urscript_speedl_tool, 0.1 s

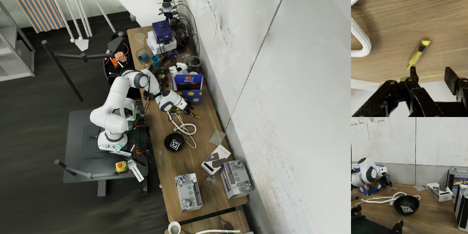R 143 1908 1035, 63 78 -4, 8 -1 100, 41. Camera 1980, 0 89 46, 100 0 0

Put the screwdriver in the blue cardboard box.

speedl(in_tool([0.000, 0.000, 0.000, 0.00, 0.00, 0.00]), a=5)
rq_move(128)
